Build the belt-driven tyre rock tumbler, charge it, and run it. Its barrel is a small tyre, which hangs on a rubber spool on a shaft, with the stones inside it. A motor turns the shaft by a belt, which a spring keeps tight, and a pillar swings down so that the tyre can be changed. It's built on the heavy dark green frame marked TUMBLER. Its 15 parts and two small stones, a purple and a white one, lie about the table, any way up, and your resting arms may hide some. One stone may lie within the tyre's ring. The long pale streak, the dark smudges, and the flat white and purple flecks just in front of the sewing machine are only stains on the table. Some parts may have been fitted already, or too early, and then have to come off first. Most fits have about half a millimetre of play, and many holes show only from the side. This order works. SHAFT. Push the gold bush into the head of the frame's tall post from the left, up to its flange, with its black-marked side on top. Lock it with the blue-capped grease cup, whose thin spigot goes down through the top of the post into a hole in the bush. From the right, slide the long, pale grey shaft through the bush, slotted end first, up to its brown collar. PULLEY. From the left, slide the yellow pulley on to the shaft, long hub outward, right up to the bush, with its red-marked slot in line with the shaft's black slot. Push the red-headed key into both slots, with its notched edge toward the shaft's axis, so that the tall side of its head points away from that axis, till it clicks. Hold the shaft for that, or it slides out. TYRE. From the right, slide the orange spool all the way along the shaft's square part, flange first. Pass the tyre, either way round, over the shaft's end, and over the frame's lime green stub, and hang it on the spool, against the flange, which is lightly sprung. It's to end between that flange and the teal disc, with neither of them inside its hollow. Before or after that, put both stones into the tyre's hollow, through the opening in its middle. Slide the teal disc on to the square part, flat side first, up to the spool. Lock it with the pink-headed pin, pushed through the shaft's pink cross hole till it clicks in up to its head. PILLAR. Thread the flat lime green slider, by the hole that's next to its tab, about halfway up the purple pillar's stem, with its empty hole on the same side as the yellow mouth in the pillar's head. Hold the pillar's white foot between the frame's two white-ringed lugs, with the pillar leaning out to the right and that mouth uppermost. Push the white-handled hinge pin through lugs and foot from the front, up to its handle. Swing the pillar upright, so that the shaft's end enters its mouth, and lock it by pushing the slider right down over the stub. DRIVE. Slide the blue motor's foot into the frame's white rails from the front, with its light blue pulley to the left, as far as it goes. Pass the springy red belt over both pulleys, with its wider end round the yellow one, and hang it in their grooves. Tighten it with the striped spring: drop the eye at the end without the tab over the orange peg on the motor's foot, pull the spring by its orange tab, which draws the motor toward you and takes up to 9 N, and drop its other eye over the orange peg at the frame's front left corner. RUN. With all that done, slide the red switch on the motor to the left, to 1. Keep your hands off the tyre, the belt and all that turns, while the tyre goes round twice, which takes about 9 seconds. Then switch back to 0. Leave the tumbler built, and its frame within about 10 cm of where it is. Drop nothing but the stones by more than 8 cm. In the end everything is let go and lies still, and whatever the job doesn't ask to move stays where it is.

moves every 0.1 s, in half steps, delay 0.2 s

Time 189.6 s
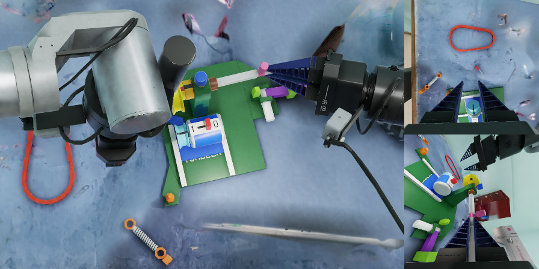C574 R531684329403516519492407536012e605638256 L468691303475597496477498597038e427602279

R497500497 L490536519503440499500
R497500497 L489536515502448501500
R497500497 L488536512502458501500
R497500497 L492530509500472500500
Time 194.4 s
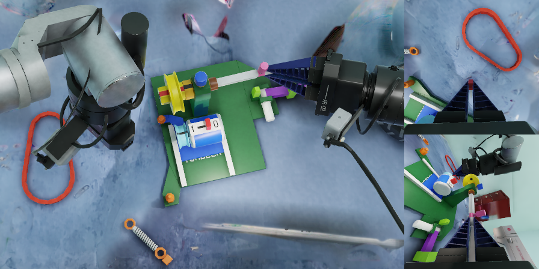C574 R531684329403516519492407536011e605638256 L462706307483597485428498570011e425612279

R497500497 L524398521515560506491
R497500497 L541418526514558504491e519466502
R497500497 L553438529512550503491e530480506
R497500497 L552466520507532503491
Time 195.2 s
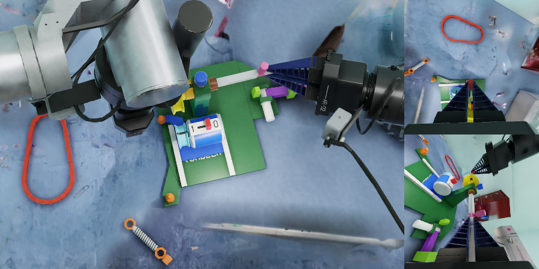C574 R531684329403516519492407536011e605638256 L475681313476597508474486595011e432600279

R497500497
R497500497
R497500497
R497500497
R497500497
R497500497
R497500497
R497500497
R497500497
R497500497
R497500497 L506506502503502499491
R497500497 L508510506505506498491
R497500497 L508508501503506497491
R497500497 L507506499
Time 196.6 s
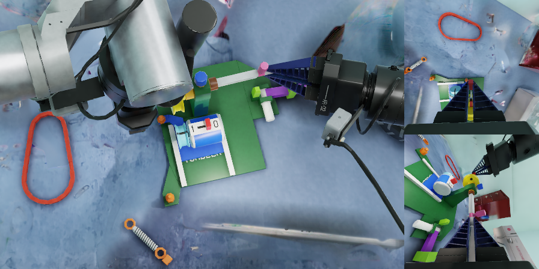C574 R531684329403516519492407536011e605638256 L476681315477597511476483596011e432600280

R497500497 L503504499
R497500497
R497500497
R497500497
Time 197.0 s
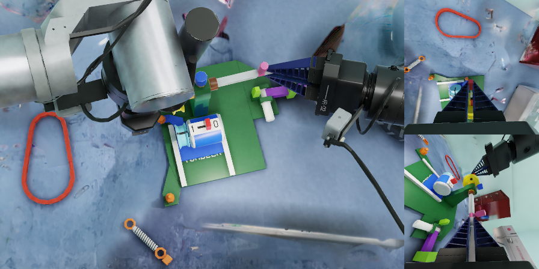C574 R531684329403516519492407536011e605638256 L477682315478597512477483596011e433600280

R497500497
R497500497
R497500497
R497500497
R497500497
R497500497
R497500497
R497500497
R497500497
R497500497 L504498502
R497500497 L506498502
R497500497 L507498503
R497500497 L509498504
R497500497 L509498504
R497500497 L509498504
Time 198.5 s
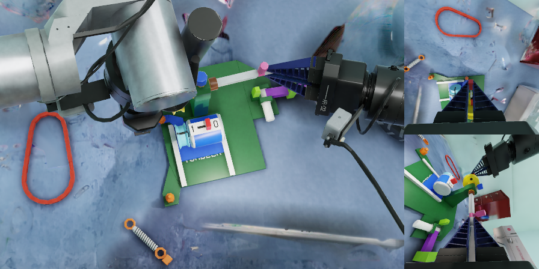C574 R531684329403516519492407536011e605638256 L478682315478597511476483596011e434601280

R497500497 L512496503
R497500497 L514498504
R497500497 L508498501
R497500497 L504498500
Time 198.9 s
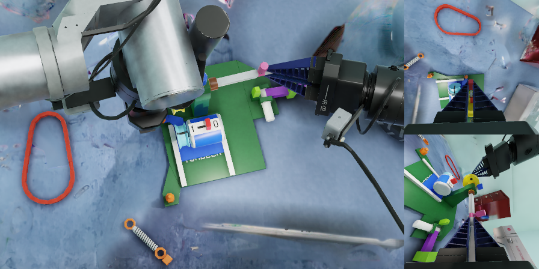C574 R531684329403516519492407536011e605638256 L480682316477597512476483596011e435601280

R497500497
R497500497
R497500497
R497500497
R497500497
R497500497
R497500497
R497500497
R497500497
R497500497
R497500497
R497500497 L506498501502500501491
R497500497 L512498503504500502491
R497500497 L518498503
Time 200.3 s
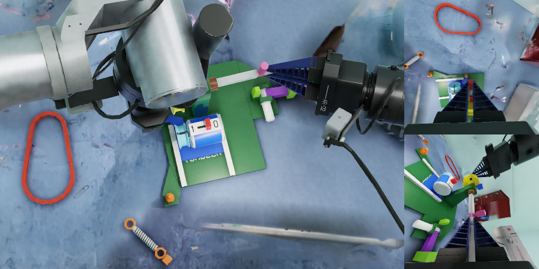C574 R531684329403516519492407536011e605638256 L481682316477597512476483596010e437601280

R497500497 L520500504
R497500497 L522500505
R497500497 L520500504
R497500497 L516498504
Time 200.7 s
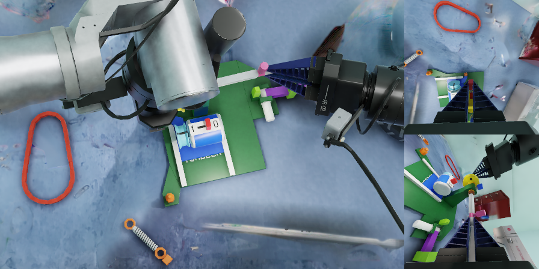C574 R531684329403516519492407536011e605638256 L483682317476596513476482595010e439601281

R497500497 L514498504
R497500497 L516500503
R497500497 L520500504
R497500497 L518498503
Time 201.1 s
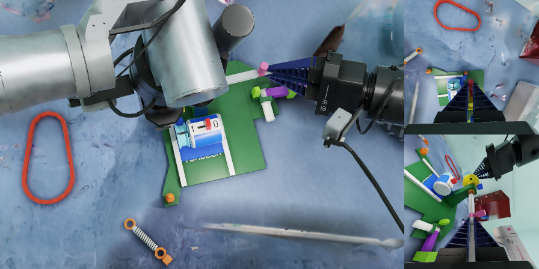C574 R531684329403516519492407536011e605638256 L485682317475596512476482595010e441601281

R497500497 L514498504
R497500497 L512498503
R497500497 L512498503
R497500497 L510498502
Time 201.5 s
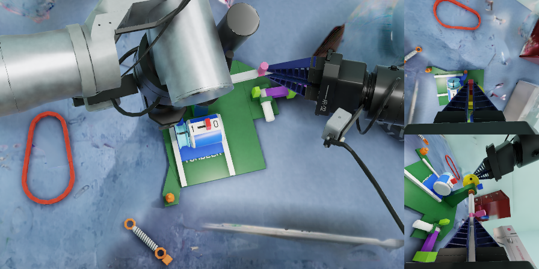C574 R531684329403516519492407536011e605638256 L486682317475596512476482595010e443602281

R497500497 L510498502
R497500497 L510498502
R497500497 L510498502
R497500497 L510498502
R497500497 L510498502
R497500497 L510498502
R497500497 L510498502
R497500497 L508498501
R497500497 L508498501
R497500497501500498516 L510498502501500498514
R497500497501500498516 L510498502501500498510
R521496492502498501513 L483496495501500498507
R551496491 L446496490
R556504465505488489500 L452486490499516502500
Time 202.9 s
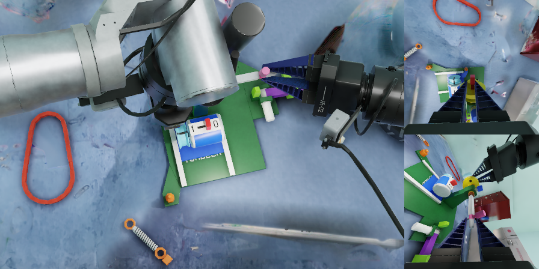C574 R531683328403515517492407535026e606637255 L486681317478597513477482596020e441601281

R546512437511472479500 L472478495497534503500
R541524418516456472536 L497468503496550500512
R540530411518450468536e500456522 L513462505495560502512
R541532413519448467523e500450520 L527462509495564502507
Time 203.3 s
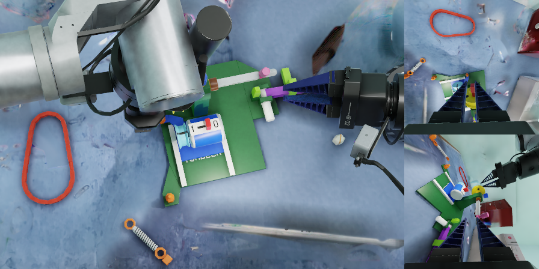C574 R541686314404526498474407525039e607633255 L481677316480597515500484599024e434598280

R545534410519446465505 L528464510495564502500
R547534416519446467500 L532468511497564501500
R551532420518448468500 L535470510499564502500
R556530428520446469500 L537472509498564504500
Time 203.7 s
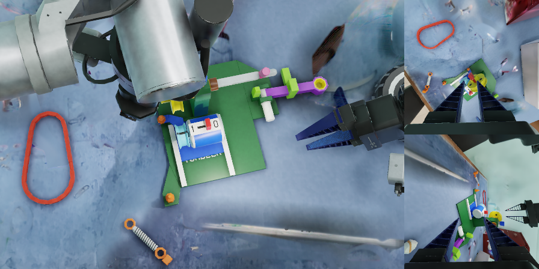C574 R550694296420551468447415496062e607625258 L487669318488597520547488587031e435596279

R561530433520446469500 L537474509498564504500
R566526441520446469500 L537478509500564504500
R570526447520446467500 L539478510500564504500
R570522458520446467500 L539480510502564505500
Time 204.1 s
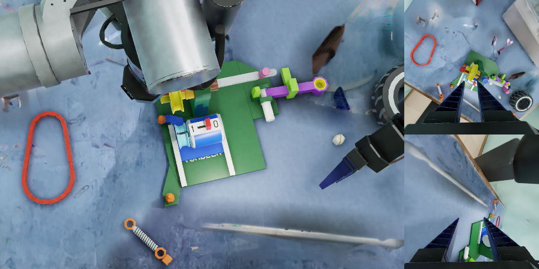C574 R563700281452572450438432462062e609617258 L495664319496597523584490554031e438594279

R570518462520444469500 L539482510503564503500
R570514473519444471500 L539486510503564503500
R570512480519446471500 L539488510504564506500
R570508488520446469500 L540490508506564507500
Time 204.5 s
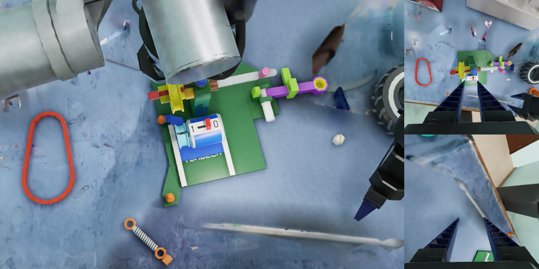C574 R579705273493586449446454429062e610610256 L504660321506597525600493506031e442595279

R569504492518444468500e501468494 L540492508507564505500e524516504
R563498501517444470500e500470496 L538494512507562505500e524520506
R562496507519444471500 L538502507506562507500
R558490512519446471500 L537506509508564508500
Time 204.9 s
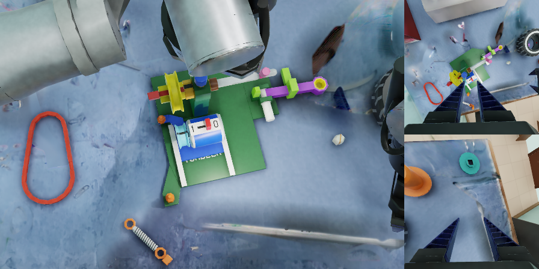C574 R595706273532589467472475407062e611605255 L513658322514596524590498457031e447596280

R551488513517446470500 L539508510508564506500
R543484521517444470500 L539512510508562506500
R539482521515444469500 L539520510510562507500
R533482525515446469500 L534526512510554507500
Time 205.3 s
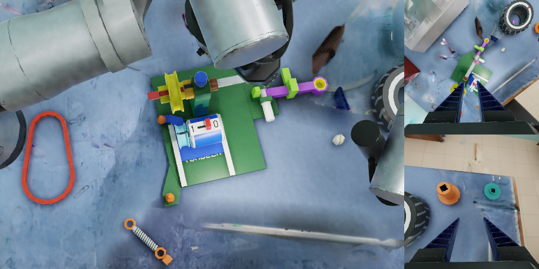C574 R607703278560580498508492401062e611603254 L522659323521595522559505419031e453599280

R528482527514446471500 L529530513508546506500
R523486523510454476500 L519532510507532505500
R519492517509462478500e498506504 L511532509505520504500
R516498513506472485500e496504505 L502520505501508503500
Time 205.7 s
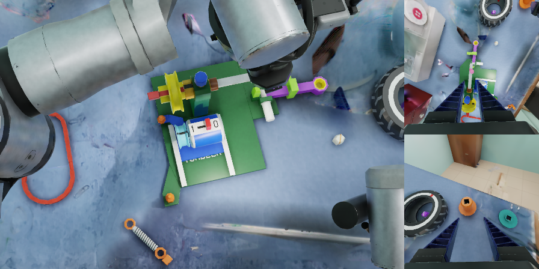C574 R614698286571563533544498410062e611605254 L530664325526595520527513404031e458602280

R512502507502480490500 L497510503
R507504503502492496500 L494504504
R502506494 L495506502
R500504496 L496506500
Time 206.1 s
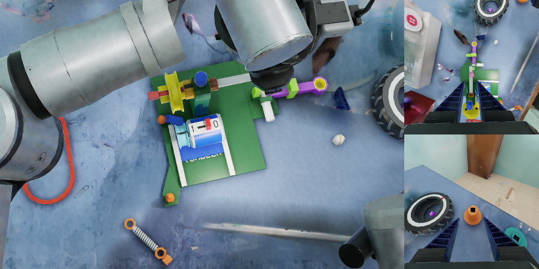C574 R617697289570554546557497418062e611606255 L531665326526595520523514404031e459603280

R500504496 L496504500
R500504496
R500504496
R500502496
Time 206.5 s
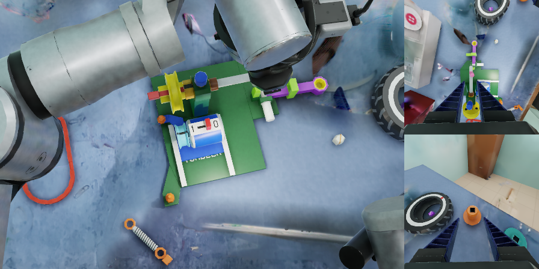C574 R617697289570555546557497418062e611606255 L530666326525595519523514404031e459604280

hold
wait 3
R514514508500506500500 L504522500513502501500
R528528516500512500500 L510542498524504499500
R533528525500508500500 L511552494515506500500
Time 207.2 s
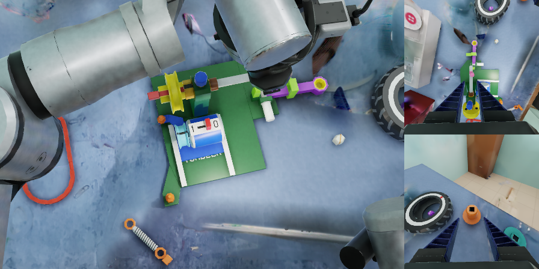C574 R618699289570556544555497417062e611607255 L530667327525594524524518405031e458605281

R531526524 L509548504
R527520518 L507538509
R521514511 L505528509
R510506507501500498460 L502514505500500500469
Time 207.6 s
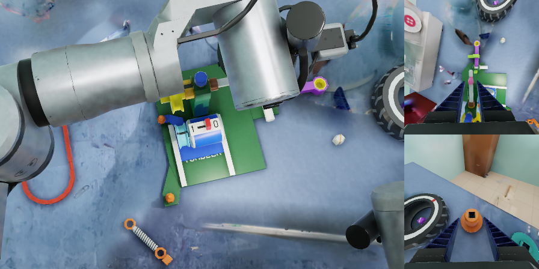C574 R624705293572556542552497415062e611608255 L532677327526592529522524405031e457608281

R505502504501500498460 L502504501500500500469
R501500503501500498460 L502500501502500501482
R501500503501500498465 L502500501502500501488
R501500503500500500465 L503498499500502500488
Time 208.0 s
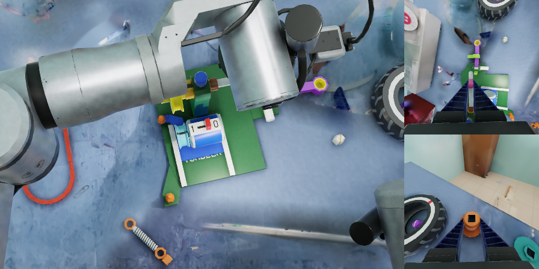C574 R625706293572556542552497415036e611609255 L532679328525592530522524406013e458609281

R501500503500500500465 L503498499501502498488
hold
hold
hold
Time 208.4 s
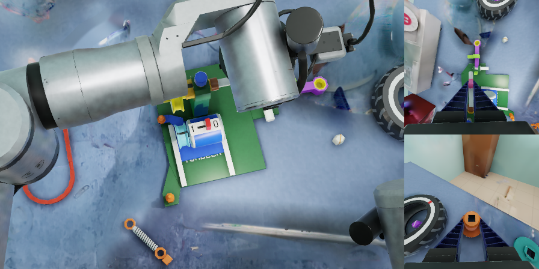C574 R625706293572555542552497415036e611609255 L533679327526592530521525405013e458609281

hold
R501484503 L500494500
R500470500 L501490498
R497476501 L502486496
R497490503 L502486496
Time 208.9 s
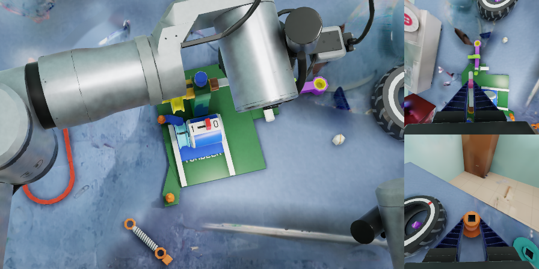C574 R625703293572556541552497414036e611608255 L533678328526592530521525406013e457609281

R498496504 L502482494
R497498503 L503474493
R497488503 L503470493
R497478503 L503470493
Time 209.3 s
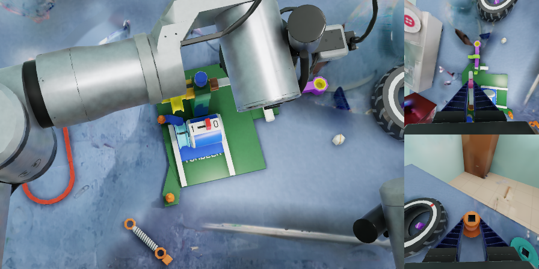C574 R625702293572556541552497414036e612606254 L533675327526592530522525406013e457607281

R499482502 L500482496
R499492502 L501492498
hold
hold
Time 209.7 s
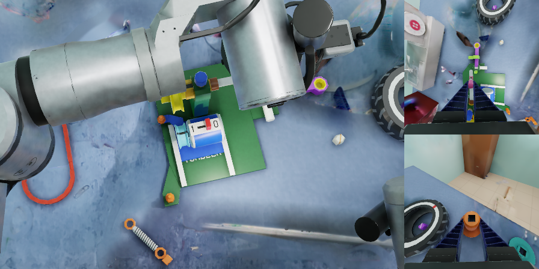C574 R625700293572556541552497414036e613604252 L533671326526592530521525406013e456605281

hold
R485484509499500508490 L492480492
R471468518497500518490 L484460487500500496490
R446462540494500534490 L460442481503500488490
R428462552491500546490 L438438476504500484490
R416462569493500553490 L428448474504502484490
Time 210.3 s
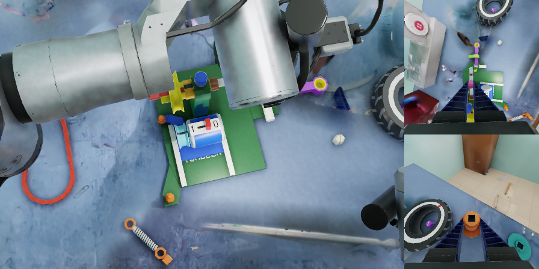C574 R619696295564567537551499414036e614599248 L529664324529591531523524406013e449602281

R414466570491502557490 L429460472504502484490
R412472574490502559490 L442474478503502488490
R412476574490502559490 L459482483502502490490e438514487
R411480571490504559490 L482492490e470516494
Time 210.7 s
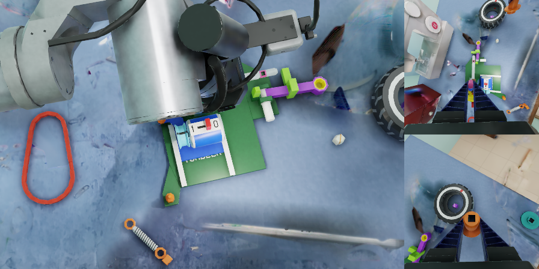C574 R600691307530591529549511414036e615592244 L514655320538586534526525407013e430600279

R410484568488504558490 L494500498
R409490566487504557490
R407492565487504557490
R404492562487504557490
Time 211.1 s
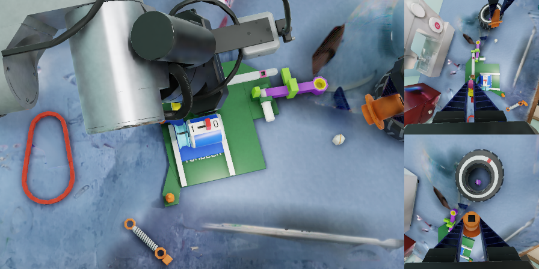C574 R579687320488597519541522412036e611595251 L512654318541585534526524407013e424601278

R401494558485506555490
R411498547488504545490
R422498534491504535490
R444498520494504524490
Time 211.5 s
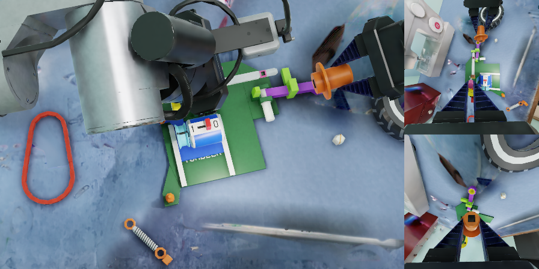C574 R557686330451587509531527409036e604605263 L512654318541585534526524407013e424601278

R460500511496502514490
R481500505498500506490
R493500501
hold
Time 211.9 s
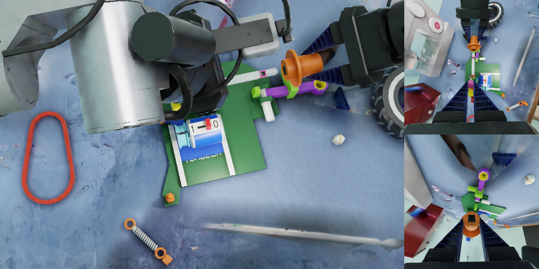C574 R548685333441581507526528408036e599611268 L512654318541585534526525407013e424601278

hold
hold
R494500499498502499490
R488498497495504496490
R487498495
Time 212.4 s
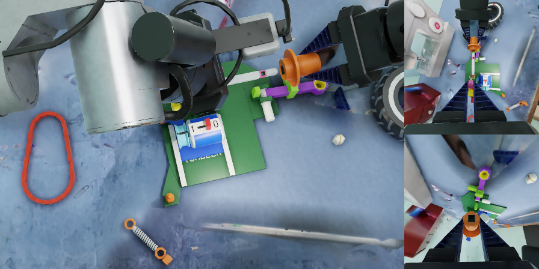C574 R548685333441581508525527407036e599611268 L512654318541585534526525407013e424601278

R491498496
R493502497
R490502498
R484500496
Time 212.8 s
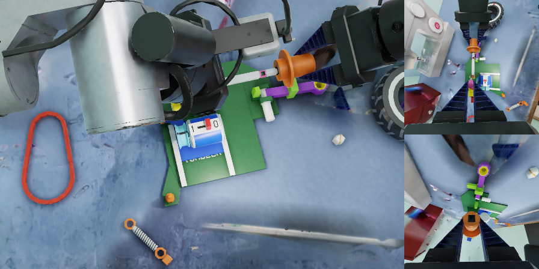C574 R546685332443582507525525406036e599609268 L512654318541585534526525407013e424601278

R481500494
R477500492
R477502492
R477500492
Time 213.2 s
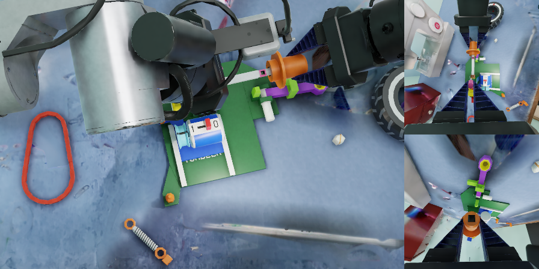C574 R542685332443582507525525406036e599609268 L512654318541585534526525407013e424601278

R479500493
R483500495
R486502496
R493502497
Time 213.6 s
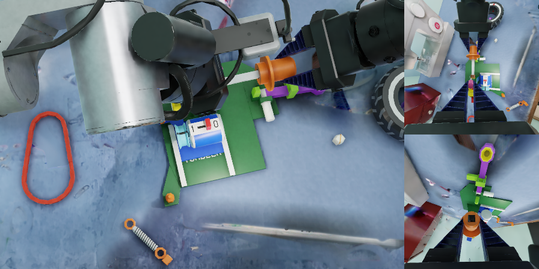C574 R537685331443582507525525406036e598608268 L512654318541585534526525407013e424601278

R496500498
hold
hold
R491500496
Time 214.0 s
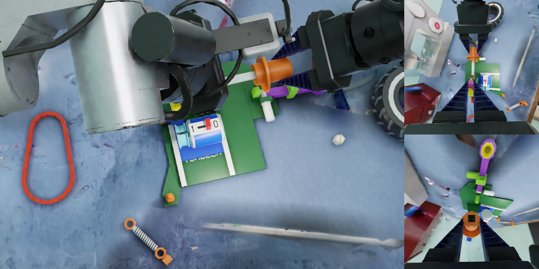C574 R537685330443582507525525406036e598608268 L512654318541585534526525407013e424601278

R483500495501496498490
R476500494
R476500494
R477500492
R475500494
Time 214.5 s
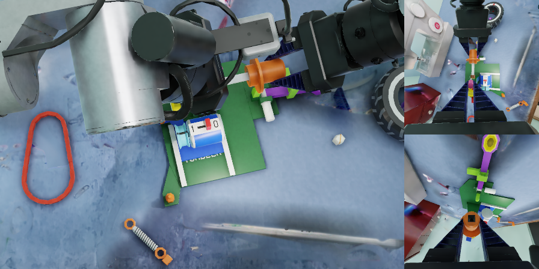C574 R533685330443582506526525407036e597607269 L512654318541585534526525407013e424601278

R475502494
R475502492
R477502492
R475500494
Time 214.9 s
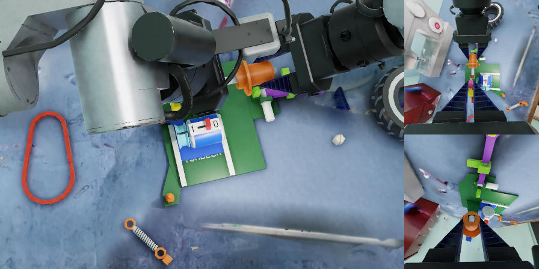C574 R528685328443582506526525407036e596607269 L512654318541585534526525407013e424601278

R476500494
R477502492
R481502494
R485502494
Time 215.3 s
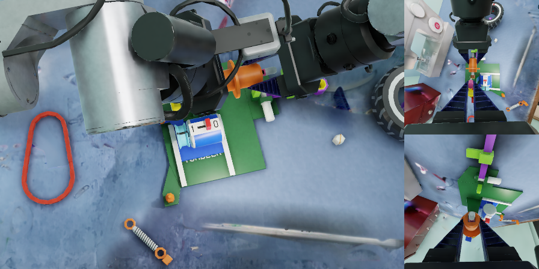C574 R523685327443582506526525407036e595606270 L512654318541585534526525407013e424601278

R488500497
R488500497
R493500497
R493500497
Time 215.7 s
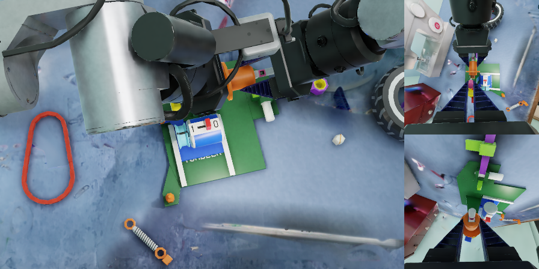C574 R521685327444582506526525407036e595606271 L512654318541585534526525407013e424601278

R493500497
R493500497
R493500497
R493500497
R495500496
R495500496
R493498495
R493498495
R494498498
R494498498
R494498498
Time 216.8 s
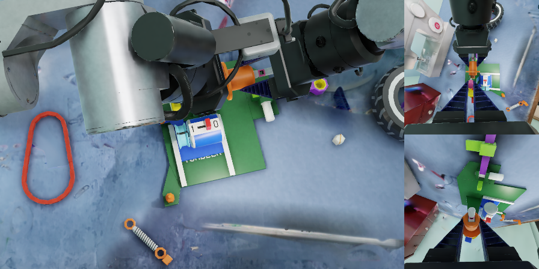C574 R521685327444583507526525407036e595606271 L512654318541585534526525407013e424601278

R495498496499498502514
R495498496499498502510
R494500498499500502508
R506504502
R506504501
R504502500
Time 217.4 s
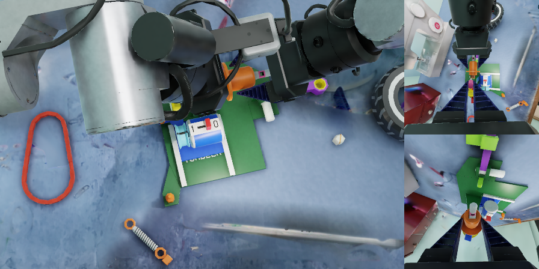C574 R520685326443582506527526407045e595606271 L512654318541585534526525407013e424601278

R513480501
R522458500
R541456511499516502500
R558468516495530502500
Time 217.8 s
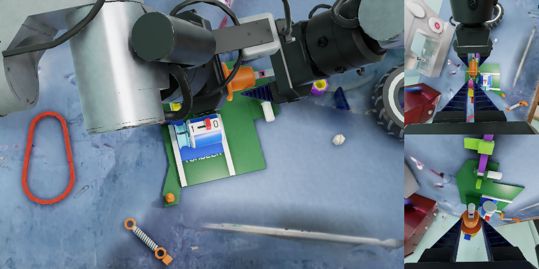C574 R523681326443582506526525407045e597605269 L512654318541585534526525407013e424601278

R586496523493548501517
R598516526492560503517
R611534515490564504510
R611538510489564506500
